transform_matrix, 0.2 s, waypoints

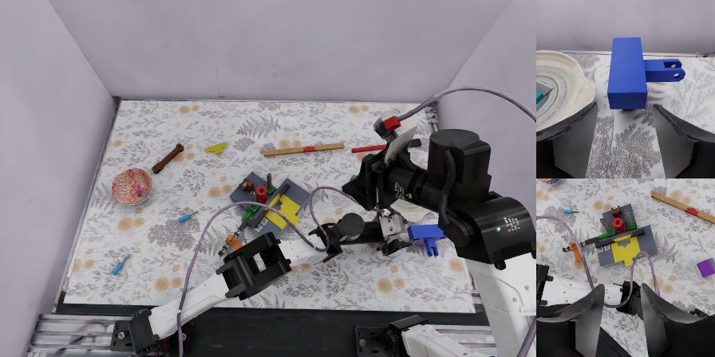R 272 -145 367, 59 62 -53, 62 -76 -19, 36. L 271 -358 59, 9 -100 4, -100 -9 -2, 57. Camera -5 10 909, 46 2 -89, 2 -100 0
right matrix: 0.516 0.624 0.586 0.272 0.216 -0.758 0.616 -0.145 0.828 -0.191 -0.526 0.367; gripper: 0.036
left matrix: -0.027 -0.996 0.087 0.271 0.042 -0.088 -0.995 -0.358 0.999 -0.023 0.044 0.059; gripper: 0.057

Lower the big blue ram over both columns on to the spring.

right matrix: 0.516 0.624 0.586 0.272 0.217 -0.757 0.616 -0.145 0.828 -0.191 -0.526 0.366; gripper: 0.035
left matrix: -0.009 -0.996 0.088 0.270 -0.003 -0.088 -0.996 -0.371 1.000 -0.009 -0.002 0.049; gripper: 0.058
